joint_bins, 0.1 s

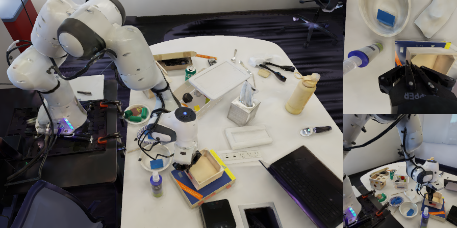R joints -27 40 -3 -123 -8 169 45, 491 -290 121, 4 -9 -100, 92 38 1, 5. Camera 353 -753 1087, 9 62 -78, 99 -14 0

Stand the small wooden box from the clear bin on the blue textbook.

128 129 128 128 128 129 128 0
